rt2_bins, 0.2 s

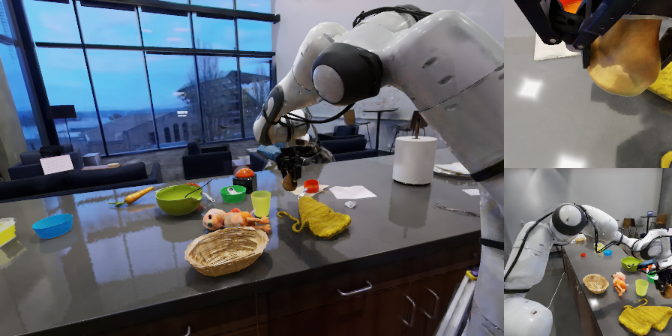R 660 -240 103, 8 -21 -98, -96 24 -13, 63. Camera 37 500 424, 73 -63 -26, -66 -75 -6

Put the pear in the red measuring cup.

0 131 106 129 128 127 147 188
